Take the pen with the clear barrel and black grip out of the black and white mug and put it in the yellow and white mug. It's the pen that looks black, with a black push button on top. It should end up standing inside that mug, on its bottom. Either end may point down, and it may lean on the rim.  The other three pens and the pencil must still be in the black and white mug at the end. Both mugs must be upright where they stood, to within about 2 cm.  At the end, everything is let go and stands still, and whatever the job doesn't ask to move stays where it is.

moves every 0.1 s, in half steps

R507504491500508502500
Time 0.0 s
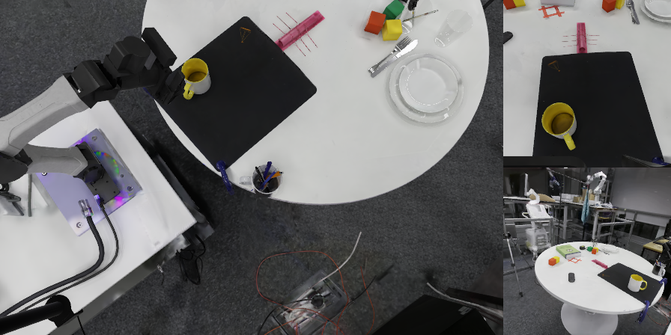C578 R447736357559567544560499420074

R515506484501516504500
R529514468501528508493
R543520456502542512493
R551528447501550516495
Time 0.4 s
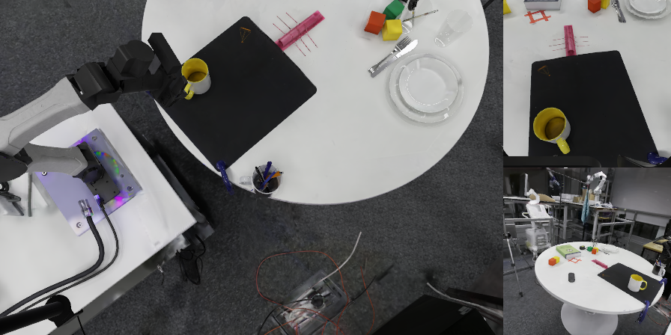C578 R451736353563567538550502414065

R551538445501554520500
R552540443501556522493
R552538443501556520500
R552536443503556519493
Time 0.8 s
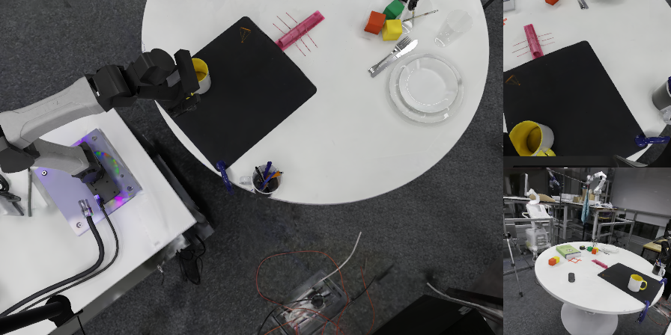C578 R459739345565573522526506404056

R550536443503556519500
R550536443503558521492
R552538443503558521500
R552538443503558519493
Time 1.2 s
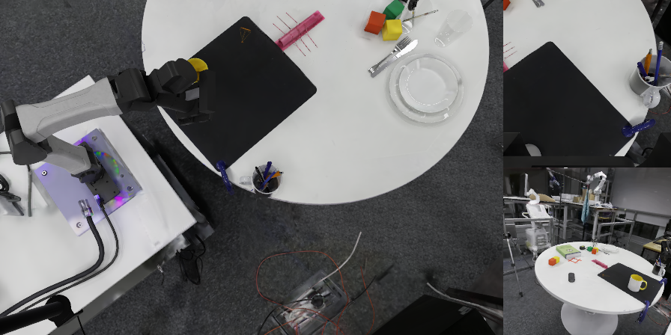C578 R467742336562578506498508400046

R550538443503558519500
R550538443501556518492
R549538445501556516500
R550540443501558516493
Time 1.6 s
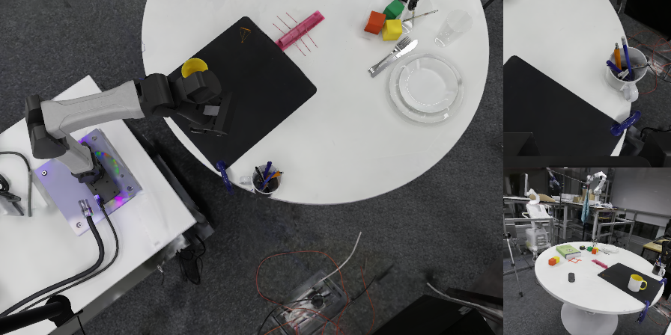C578 R475746328555583491471508405037

R550542443503558517500
R552544443503558517493
R552546443501558516500
R551550445501558516493
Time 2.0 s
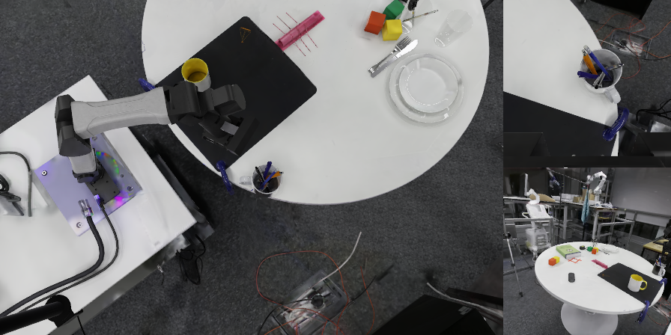C578 R483749320544587479446506416028

R553552446501556516500
R537544459502542512500
R534546467500536510500
R526544474500530510500
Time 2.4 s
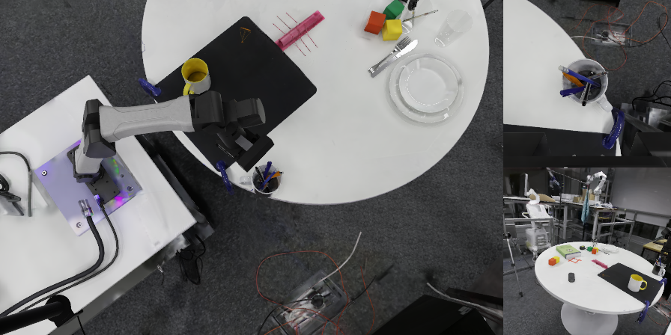C578 R490753315534590472430504429026

R530548476501528508500
R522552473498526510500
R516548476498522512500
R513542480498518510500
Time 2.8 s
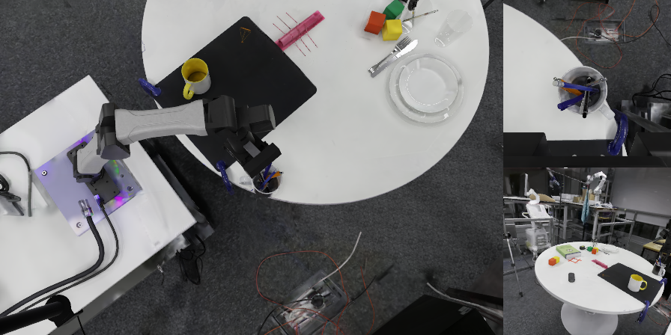C578 R494756313530591469423503436026

R513540482498514510500
R509542483498514510500
R509544481498514510500
R507546481498514512500
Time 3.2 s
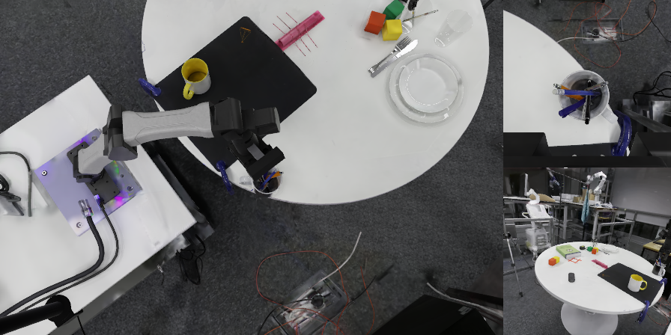C578 R496758312528591469421503439026

R505542483498512510500
R502538486496508510500
R498534488496506510500
R498532489496506510500
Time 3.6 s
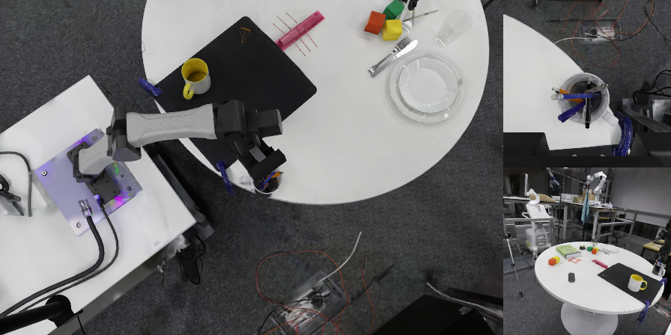C578 R497759311527591468420503441026

R496534489498506510500
R496534489498506510500
R495530491499504508500
R495520493499504506500
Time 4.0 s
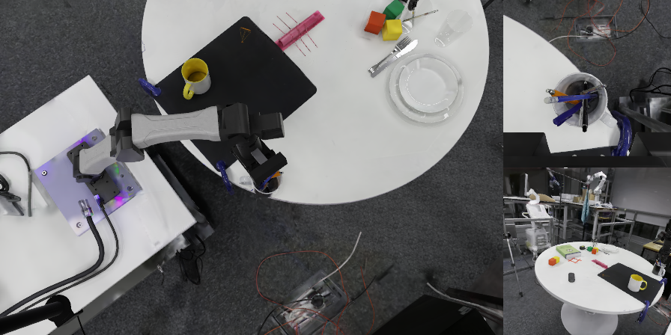C578 R497762310524591467418500442026

R497510495
R496506497
R496506499
R498504500
